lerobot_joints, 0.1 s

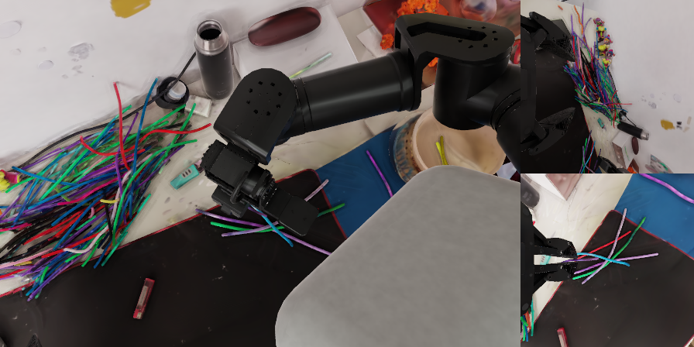R joints -67 -16 89 -91 33 -45 82, 313 33 86, 0 0 -100, -53 85 0, 5. L joints 33 8 59 -140 0 45 -77, 266 444 216, 74 -31 -60, -37 -93 1, 92. Camera 160 70 905, 23 -11 -97, -44 -90 0
{"right_j1.pos": -67.2, "right_j2.pos": -15.9, "right_j3.pos": 89.4, "right_j4.pos": -91.1, "right_j5.pos": 33.4, "right_j6.pos": -45.3, "right_j7.pos": 81.8, "right_grip.pos": 6, "left_j1.pos": 32.8, "left_j2.pos": 8.0, "left_j3.pos": 59.2, "left_j4.pos": -139.7, "left_j5.pos": -0.3, "left_j6.pos": 45.5, "left_j7.pos": -76.5, "left_grip.pos": 100}

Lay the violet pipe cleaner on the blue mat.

{"right_j1.pos": -66.0, "right_j2.pos": -21.9, "right_j3.pos": 89.9, "right_j4.pos": -95.3, "right_j5.pos": 36.4, "right_j6.pos": -45.2, "right_j7.pos": 79.6, "right_grip.pos": 1, "left_j1.pos": 32.8, "left_j2.pos": 8.0, "left_j3.pos": 59.2, "left_j4.pos": -139.7, "left_j5.pos": -0.3, "left_j6.pos": 45.5, "left_j7.pos": -76.5, "left_grip.pos": 100}
